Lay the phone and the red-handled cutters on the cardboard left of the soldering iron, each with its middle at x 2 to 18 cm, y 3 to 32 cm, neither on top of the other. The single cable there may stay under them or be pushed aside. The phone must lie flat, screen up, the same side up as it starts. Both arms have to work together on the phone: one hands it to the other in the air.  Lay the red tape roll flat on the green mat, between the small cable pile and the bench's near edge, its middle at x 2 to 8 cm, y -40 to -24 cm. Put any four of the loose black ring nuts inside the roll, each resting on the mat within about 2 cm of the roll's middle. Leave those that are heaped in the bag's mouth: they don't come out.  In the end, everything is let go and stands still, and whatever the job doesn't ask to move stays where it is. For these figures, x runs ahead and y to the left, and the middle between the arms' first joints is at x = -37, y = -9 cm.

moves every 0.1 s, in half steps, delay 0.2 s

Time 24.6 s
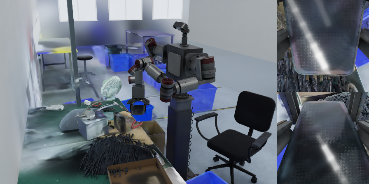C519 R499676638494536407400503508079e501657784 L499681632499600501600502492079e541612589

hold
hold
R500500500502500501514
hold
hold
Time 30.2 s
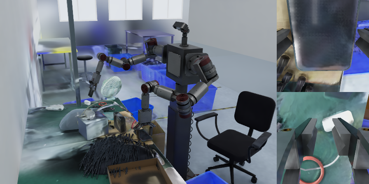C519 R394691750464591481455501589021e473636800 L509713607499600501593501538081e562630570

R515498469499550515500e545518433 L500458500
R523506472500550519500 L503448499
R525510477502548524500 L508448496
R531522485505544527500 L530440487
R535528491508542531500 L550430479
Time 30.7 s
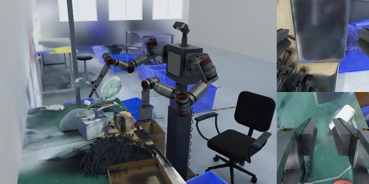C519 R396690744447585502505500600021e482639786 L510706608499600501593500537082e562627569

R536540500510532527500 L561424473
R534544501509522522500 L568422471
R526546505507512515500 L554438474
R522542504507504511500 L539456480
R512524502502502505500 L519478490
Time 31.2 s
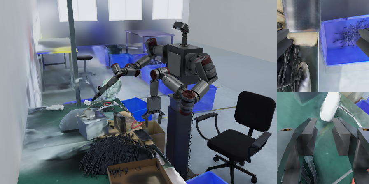C519 R403699744433569526537500593021e494644776 L524689603499600501593500537082e567622561

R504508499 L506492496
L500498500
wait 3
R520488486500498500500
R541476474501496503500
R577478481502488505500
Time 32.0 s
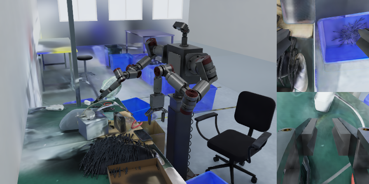C519 R406703744431566529538499592021e498648776 L528684601499600501593501537082e570620559

R607484491502482507500
R609506511502480505500
R596516523502478505500
R568526528501484503500
R548530526502490501500e516534557
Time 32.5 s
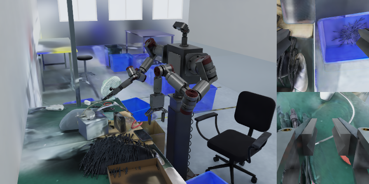C519 R427697741424562519524500597021e509660782 L528684601499600501593501537082e570620559

R523518514e498514531
R504506508
hold
hold
hold
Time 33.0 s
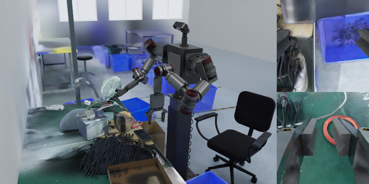C519 R435702745422561514517499598021e514667792 L528684601499600501593501537082e570620559

R490520503
R479538505
R476540508
R478534509
R481526506
R482520504
R490510503500500500488
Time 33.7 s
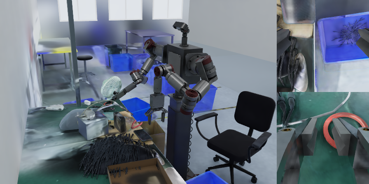C519 R430709746422561514518500598021e513667794 L528684601499600501593501537082e570620559

R497500501499500502488
R502500501500500500483
R498502506500502500490
R499500504500500500493
R502500501500500500494
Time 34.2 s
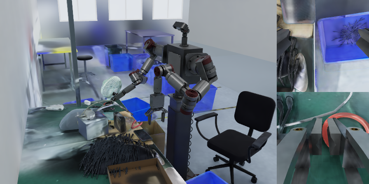C519 R428710747422560514518500598007e512668795 L528684601499600501593501537082e570620559

R502502501500500500494
R500500500
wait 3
R500500500500500500514
R500500500500500500512
R500500500500500500509
hold
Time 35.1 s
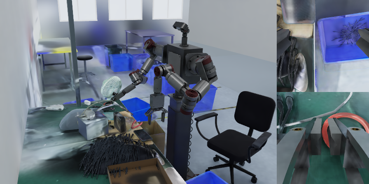C519 R428710747422560514518500598012e512668795 L528684601499600501593501537082e570620559

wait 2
R502504501
R503508499
R503506499
R502504501
R502504501501502498491
R502504501501502498491
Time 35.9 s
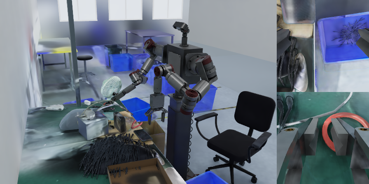C519 R428710747421560514518500598017e513668795 L528684601499600501593501537082e570620559

R503502499500500500484
R499500502498500499490
R501500503500500500493
R502502501500500500493
R502502501501500498493
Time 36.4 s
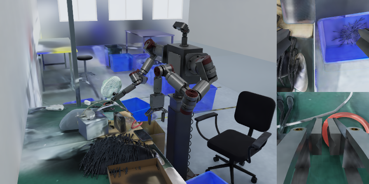C519 R428710746421560514518500598007e513668795 L528684601499600501593501537082e570620559

hold
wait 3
R510484495500498500494
R518466491500496500494
R531464477498488499494
R544468467498480499494
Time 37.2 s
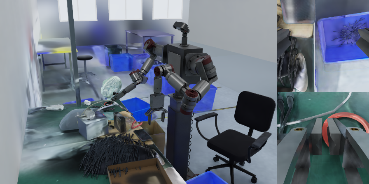C519 R430709746422561514517499599007e513668795 L528684601499600501593501537082e570620559

R569484450498466499494
R589498436500454500494
R600500438500450500494
R600494444500450500494
R577502462500462500494e501510545
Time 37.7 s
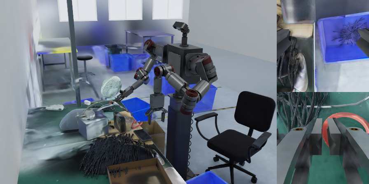C519 R447703734421561490487500599007e517671801 L528684601499600501593501537082e570620559

R552512474500474500494e494506534
R529520483502484501494
R521526488500488500494
R513528492500492500494
R507532498
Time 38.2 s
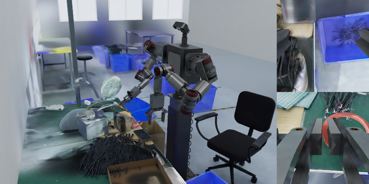C519 R462705725427561469461500592007e519674811 L528684601499600501593501537082e570620559

R503520499
R502506501
hold
hold
R500500500500500500514
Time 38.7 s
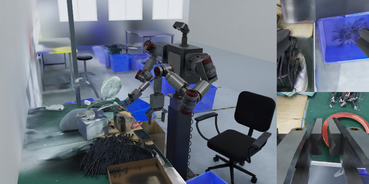C519 R464710724428561467458500591007e520674813 L528684601499600501593501537082e570620559

R500500500500500500511
R500500500500500500508
hold
hold
hold
hold
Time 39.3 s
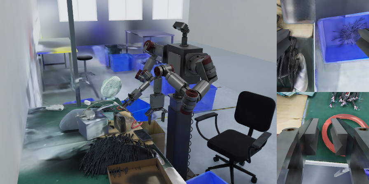C519 R464710724428561467458500591017e519674813 L528684601499600501593501537082e570620559

hold
R494476492500496500500
R491452482500494500500
R477458451499484497500
R469474421499472497500
R452486396501464498511
R443494380501458498511
R440480375501456498510
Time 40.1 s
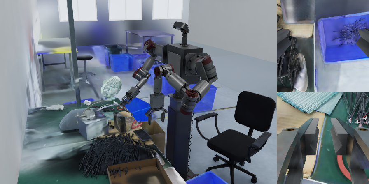C519 R460704712436563456444500583018e511671809 L528684601499600501593501537082e570620559

R442468376501456498500
R449470393499464497500
R455482412499474497500
R466502435498484499500
R476516449498492499500
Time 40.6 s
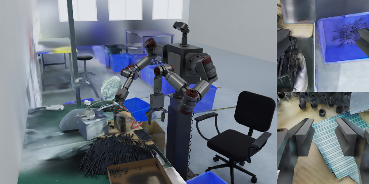C519 R447701682458565437417500556029e492659800 L528684601499600501593501537082e570620559

R488512474
R500500489e508502488
R501496496e508504494
hold
hold
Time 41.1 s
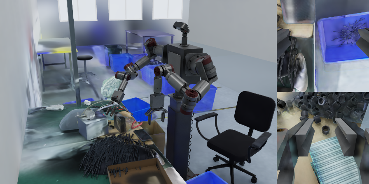C519 R443702673461564434414500551029e490655794 L528684601499600501593501537082e570620559

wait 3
R494516494
R486532486501498498500
R486534485
R488526485
R494524487e520504480
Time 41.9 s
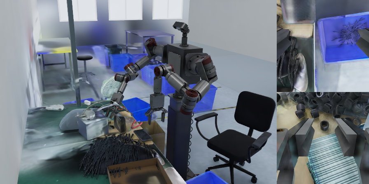C519 R441707672462566435414501550029e491655793 L528684601499600501593501537082e570620559

R496520486e522504480
R503512492499502497483
R504502499501500498483
R501500504500500500481
R499500502500500500491
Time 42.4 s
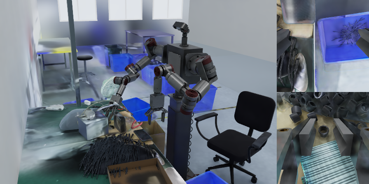C519 R439710669462565434413501550019e493655789 L528684601499600501593501537082e570620559

R499502502500500500493
R500500500500500500493
R502500501500500500493
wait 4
R505482515
R511464527
R518466557502502501490
R526474581
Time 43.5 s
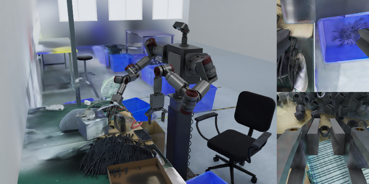C519 R441708671463565433413501550013e493656792 L528684601499600501593501537082e570620559

R531492609504502499490
R537502623504504499490
R539508629e528536607
R540510627504502499490
R541508629505504498490
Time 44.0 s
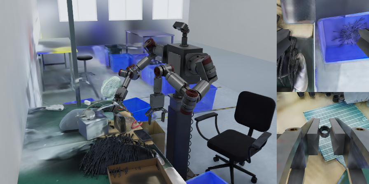C519 R450702694462566435414501551013e494663812 L528684601499600501593501537082e570620559

R542500627
R538508615503502499490
R531516604505502498490
R521526571
R512530545
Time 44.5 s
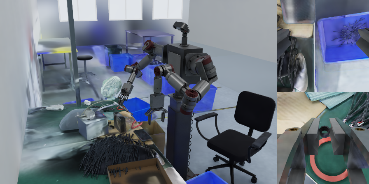C519 R460703722462568437415501553013e501666837 L528684601499600501593501537082e570620559

R507534524
R505536515
R502522505
R501506503
hold
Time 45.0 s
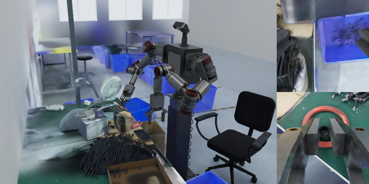C519 R463710733462569438415501553013e506664850 L528684601499600501593501537082e570620559

hold
R498500499500500500514
R500500500500500500506
hold
hold
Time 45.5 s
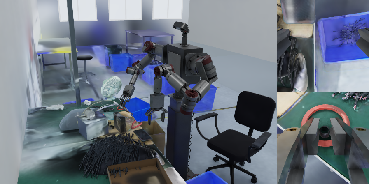C519 R463711733462569438415501553018e506664850 L528684601499600501593501537082e570620559

hold
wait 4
R498478489
R495454479500498500500
R485456442497492501500
R479470410497486503500
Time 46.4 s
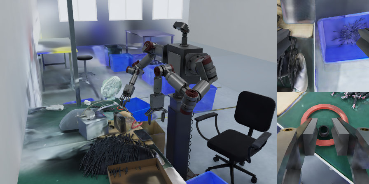C519 R463709733462570439415501553019e505664847 L528684601499600501593501537082e570620559

R474484381497484501506
R472494365497482501506
R472486357497482503510
R472480358497484503506
R472472358496480501500
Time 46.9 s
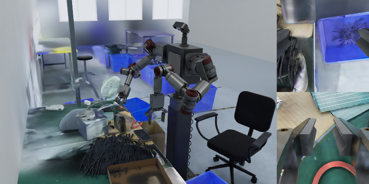C519 R457706708469569434409499542025e495663826 L528684601499600501593501537082e570620559

R472466358494476500500
R473474372492478499500
R478486384492480497500
R486504414495488496500
R492512438497494497500
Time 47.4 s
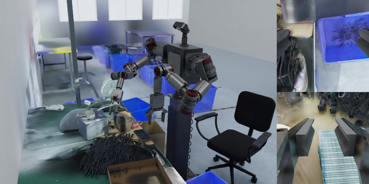C519 R449702674482566427403499523029e487654799 L528684601499600501593501537082e570620559

R500512470e517492464
R502500488e514502486
hold
hold
hold
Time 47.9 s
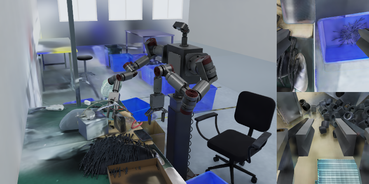C519 R446702663486565425402501518029e488649787 L528684601499600501593501537082e570620559

hold
R500514489
R501530479
R502528477498500499500
R503520480
R500520483
R501518485
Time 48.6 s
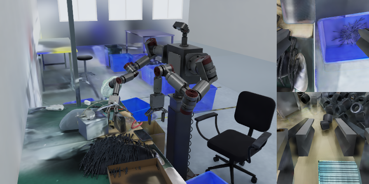C519 R447709661487565425402501518029e491649783 L528684601499600501593501537082e570620559

R500508494498500499483
R502500501500500500483
R501500503501500498482
R500500500500500500492
hold
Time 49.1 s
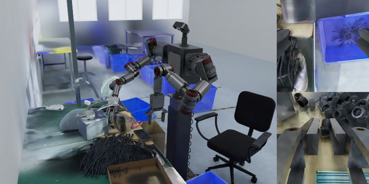C519 R446710658486564424402500518012e492647780 L528684601499600501593501537082e570620559

hold
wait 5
R504482518
R509462535500502500500
R508464562503506503500
R511468576503510503500
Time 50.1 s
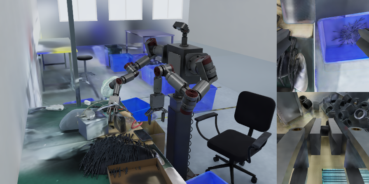C519 R448707660487564424402502519009e492649784 L528684601499600501593501537082e570620559

R518488606505518504500
R526506630508524503500e531562604
R530518642508522503500e543558606
R533518641504520499500
R531510640504518499500
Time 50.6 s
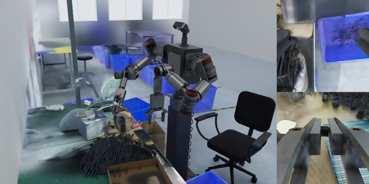C519 R454701684475566429406501533009e493660806 L528684601499600501593501537082e570620559

R531502640504518499500
R530504632504516499500
R528510625504516499500
R520520588503512499500
R514532556503508499500
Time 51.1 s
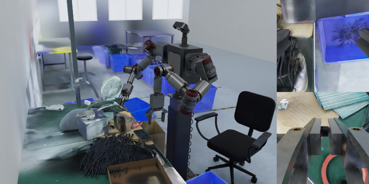C519 R462702718465568435412501548009e502667832 L528684601499600501593501537082e570620559

R506536530
R505538517
R501524509
R501508504
hold
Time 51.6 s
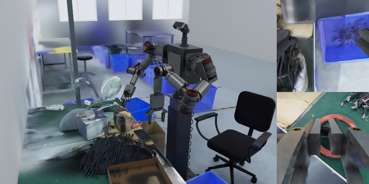C519 R465709728462569438415501553009e509668843 L528684601499600501593501537082e570620559

hold
R500500500500500500508
R498500499500500500508
R500498500500500500507
R500498500
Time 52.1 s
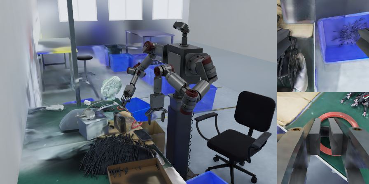C519 R465710729462569438415501553012e510668844 L528684601499600501593501537082e570620559

hold
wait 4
R493480495
R489458490500502500500
R468458470499506502500
R453466454497508503500
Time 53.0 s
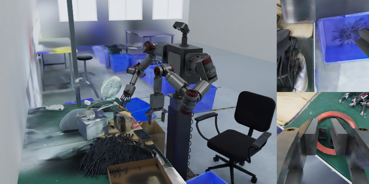C519 R464708729462570439416501554016e509668842 L528684601499600501593501537082e570620559

R430478433497510503507
R415490421497512503507
R412482412495514502511
R412474412495514502508
R411472411497512503505
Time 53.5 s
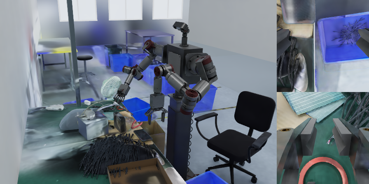C519 R448703715455568442421500561024e502667824 L528684601499600501593501537082e570620559

R410476413497512503500
R423490424495510502500
R436506435497508503500
R455518454
R472524465498502499500
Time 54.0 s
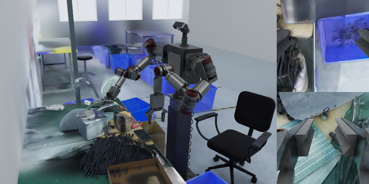C519 R425701696447566446429500570029e494661802 L528684601499600501593501537082e570620559

R485512482
R498502493
hold
hold
hold
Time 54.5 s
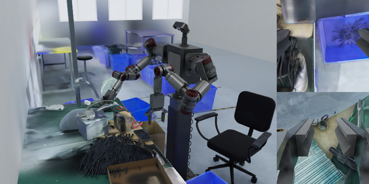C519 R420705690446566447430501572029e493658795 L528684601499600501593501537082e570620559

hold
R491508488
R480518478
R482518479
R486514485
R491516488
R493516489
R498508495499500502483
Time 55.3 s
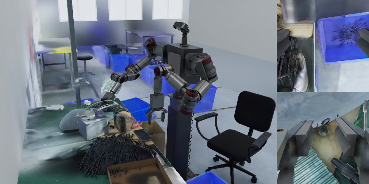C519 R416708687446565447430501572029e493656792 L528684601499600501593501537082e570620559

R501500498499500502483
R500500500500500500481
R499500502500500500491e508502494
R499500502500500500493e508502494
R502502501500500500493
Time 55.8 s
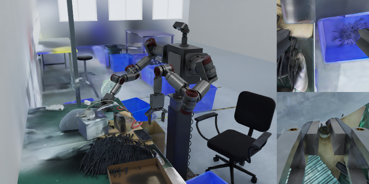C519 R416710685446565446430500571013e493655790 L528684601499600501593501537082e570620559

R498498499500500500493
hold
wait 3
R512484513
R524466523502498501490
R534456535502494501490
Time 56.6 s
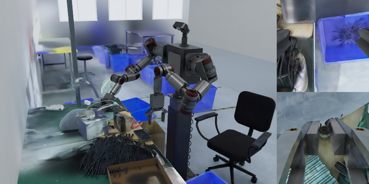C519 R417709685446565446430501571013e494656791 L528684601499600501593501537082e570620559

R543454545500494500490
R560472570502490501490
R577486589503486499490
R576510603503488497490
R570524608505490498490
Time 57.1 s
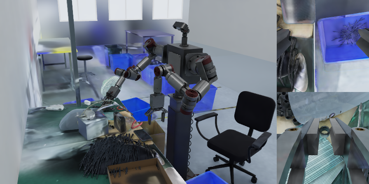C519 R427698693449564443425500567013e495661801 L528684601499600501593501537082e570620559

R569524611507492498490
R569516611505492498490
R562516600505490498490
R555518591504490499490
R532522565502494501490
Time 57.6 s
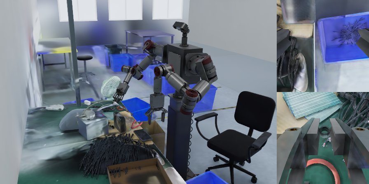C519 R450701721459568439418501557013e503668830 L528684601499600501593501537082e570620559

R515528541
R505530523502500501490
R498532516
R493516508
R492502506
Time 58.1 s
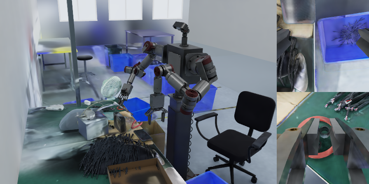C519 R459708732462569438415502553013e509667845 L528684601499600501593501537082e570620559

R490496503
R490496503
R490496503
R493498502
R496498501
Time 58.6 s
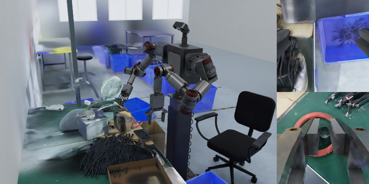C519 R459710733462569438415502553013e510667846 L528684601499600501593501537082e570620559

hold
hold
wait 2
R497500501500498500514
R497500503500498500506
R497500503
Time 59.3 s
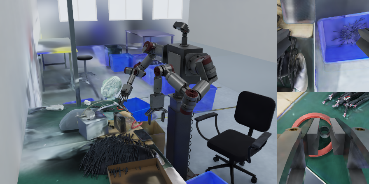C519 R458709733462569438415501553014e510667846 L528684601499600501593501537082e570620559

hold
R496478492499502502500
R495458485
R485460459494504504500
R476468436492506506500
